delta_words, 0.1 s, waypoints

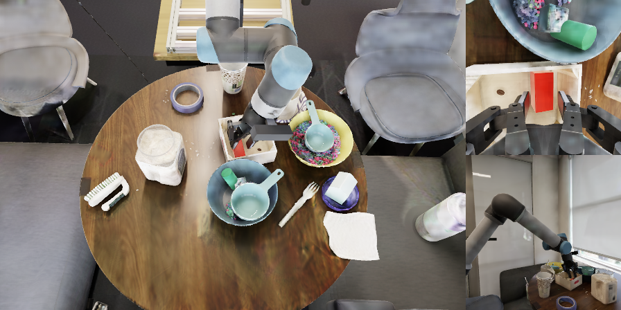R 29 758 421, -32 94 -9, -92 -33 -19, 38. Camera 815, 0 89 45, 100 -1 0

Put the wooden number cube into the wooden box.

R up 60 near 50 tipnear 1 ccw 4 tipright 11 close 1
